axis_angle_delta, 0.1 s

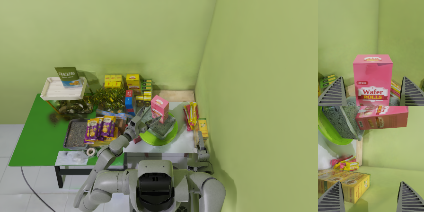R 294 -254 308, 94 1 -34, 34 2 94, 119. L 458 40 368, 80 -54 -25, -56 -83 0, 119. Camera -127 -32 1422, 51 2 -86, 1 -100 -2

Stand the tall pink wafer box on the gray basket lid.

done
